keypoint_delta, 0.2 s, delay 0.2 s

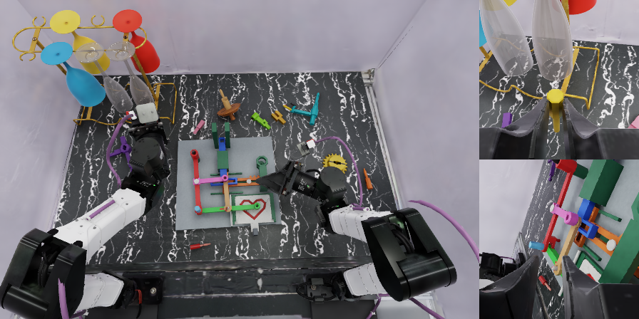R 76 718 224, -88 13 46, 32 88 36, 24. L -249 639 372, -31 7 95, 95 11 30, 15. Camera 839, 1 93 37, 100 -1 0

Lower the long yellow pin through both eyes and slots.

R500500500501504502499496498 L551505481497478498524485508
